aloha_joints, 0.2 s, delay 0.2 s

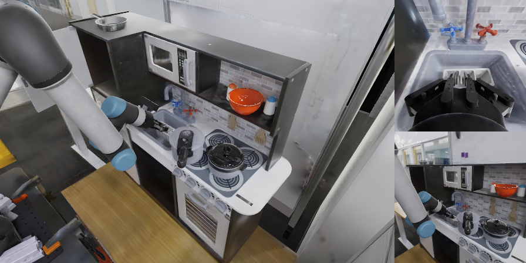R joints -194 -46 119 -208 -83 -7, 672 1 -6, 70 -5 -71, -8 -100 -1, 22. Camera 142 -620 628, 60 48 -64, 63 -78 0
[-3.387, -0.802, 2.080, -3.625, -1.452, -0.115, 0.26]

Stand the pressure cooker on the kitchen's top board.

[-3.390, -0.892, 2.121, -3.574, -1.449, -0.117, 0.26]
